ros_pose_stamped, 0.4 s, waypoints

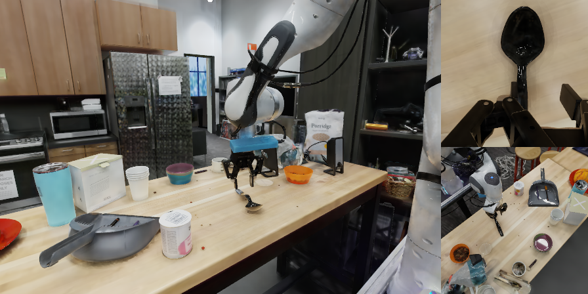R 483 19 76, -4 -3 -100, 44 90 -4, 53. Camera -27 520 385, 76 -60 -24, -63 -78 -2
pose: {position: {x: 0.4833, y: 0.0192, z: 0.0757}, orientation: {x: -0.224, y: -0.974, z: 0.017, w: 0.016}}
gripper: {position: 0.0528}

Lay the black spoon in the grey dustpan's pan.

pose: {position: {x: 0.4835, y: -0.0028, z: 0.0669}, orientation: {x: -0.204, y: -0.979, z: 0.002, w: 0.000}}
